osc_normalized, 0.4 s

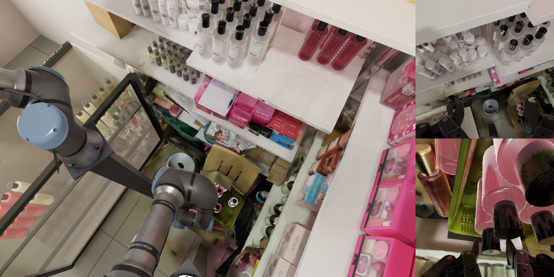R 292 -144 -765, 44 -53 -72, 76 65 0, 44. L 371 365 302, 46 0 -89, 1 -100 1, 88. Camera 189 -182 645, 23 28 -93, 77 -64 0

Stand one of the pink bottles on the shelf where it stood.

[0.011, -0.011, -0.020, 0.000, 0.000, 0.000, 0.91, 0.000, 0.000, 0.000, 0.000, 0.000, 0.000, -1.00]
